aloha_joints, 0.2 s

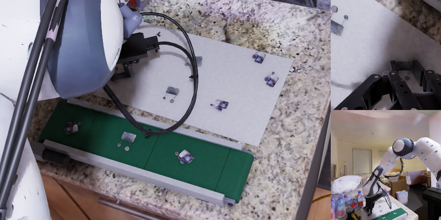R joints 0 37 8 -112 -9 148 0, 608 86 18, 0 0 -100, -24 97 0, 29. Camera 9 -204 863, 51 19 -84, 10 -98 -16
[0.002, 0.642, 0.139, -1.950, -0.149, 2.582, 0.002, 0.33]

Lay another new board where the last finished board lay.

[0.000, 0.636, 0.139, -1.960, -0.149, 2.584, 0.001, 0.44]
